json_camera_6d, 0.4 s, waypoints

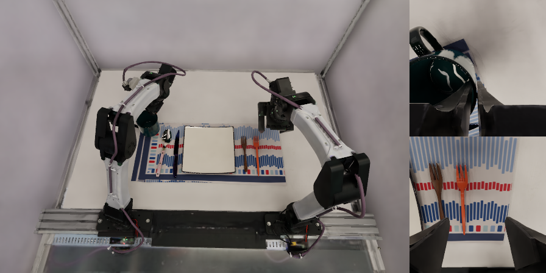R 251 -28 928, 2 11 99, 100 0 -2, 69. L -228 -107 1035, -53 19 82, 39 -80 44, 5. Camera 942, 0 -49 -87
{"right": {"position": [0.251, -0.028, 0.928], "rotation": [0.000, -0.994, 0.109, 1.000, -0.001, -0.015], "gripper": 0.069}, "left": {"position": [-0.228, -0.107, 1.035], "rotation": [-0.748, -0.562, -0.353, 0.395, -0.805, 0.444], "gripper": 0.005}}

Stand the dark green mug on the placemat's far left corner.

{"right": {"position": [0.251, -0.028, 0.928], "rotation": [0.000, -0.994, 0.109, 1.000, -0.002, -0.015], "gripper": 0.070}, "left": {"position": [-0.228, -0.095, 1.043], "rotation": [-0.746, -0.574, -0.337, 0.395, -0.789, 0.470], "gripper": 0.000}}
